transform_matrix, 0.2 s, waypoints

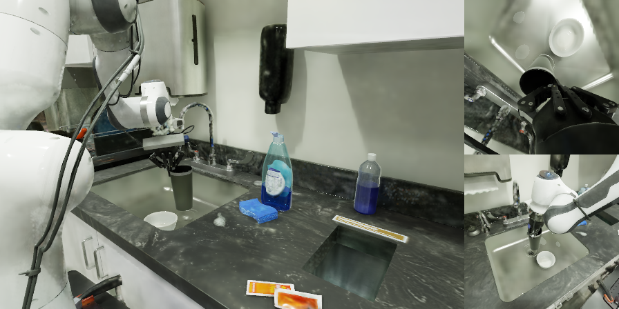R 579 304 45, 17 3 -99, -68 73 -9, 6. Camera -107 -454 405, 79 54 -28, 56 -83 -1
matrix: -0.716 -0.678 0.167 0.579 -0.683 0.730 0.031 0.304 -0.143 -0.091 -0.985 0.045; gripper: 0.006

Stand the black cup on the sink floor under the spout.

matrix: -0.741 -0.654 0.153 0.606 -0.661 0.751 0.012 0.389 -0.123 -0.092 -0.988 0.043; gripper: 0.000
